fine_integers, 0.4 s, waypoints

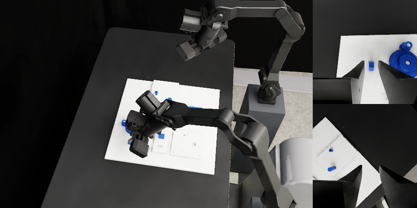R 301 -262 201, 22 -26 -94, -73 -69 2, 28. L 493 41 53, 63 -2 -78, -5 -100 -1, 22. Camera 321 694 1096, 8 -61 -79, -99 -13 0
30130,-26196,20090,27164,-11630,4645,2773,49251,4066,5301,29539,-769,10512,2192

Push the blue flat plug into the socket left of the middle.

30137,-26194,20078,27170,-11623,4636,2778,49396,3953,3358,29401,-680,10557,2132
